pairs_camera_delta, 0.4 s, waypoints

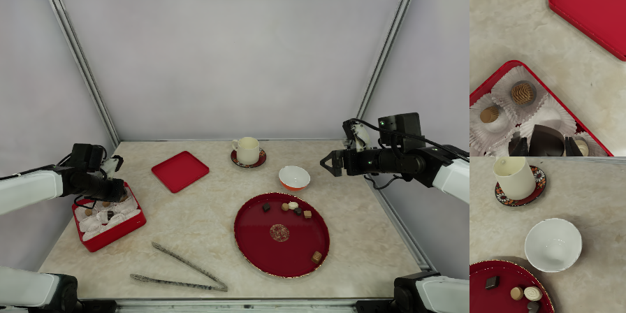R 295 14 649, -37 3 93, 92 -9 37, 90. L -378 118 736, 5 28 96, 100 6 -7, 28. Camera 666, -1 -77 -64

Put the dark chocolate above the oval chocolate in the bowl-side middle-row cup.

R: position x=+0 y=+0 z=+0 rotation rx=+0.0 ry=-0.1 rz=+0.0 | L: position x=-1 y=+8 z=+9 rotation rx=+0.8 ry=+1.2 rz=+0.5 grip=-4
